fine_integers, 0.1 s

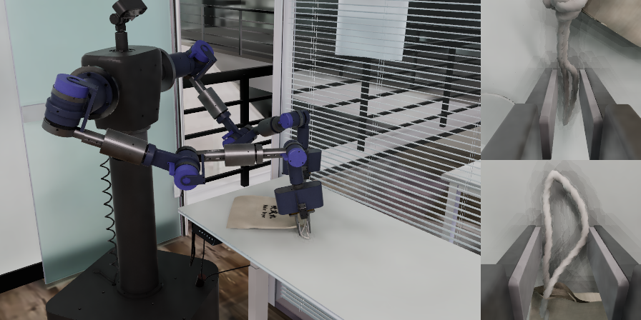R 630 -10 22, 15 9 -99, -89 -43 -17, 27. L 543 295 33, 0 0 -100, -79 -62 0, 13. Camera 977 -1620 878, -32 88 -34, 94 34 0
63035,-1020,2196,-25325,15818,-1207,2725,54314,29497,3310,-28235,13753,18,1333

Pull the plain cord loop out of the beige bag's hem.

63844,-1911,2386,-25682,15163,-1167,0,54527,30476,3341,-27858,14439,-87,0
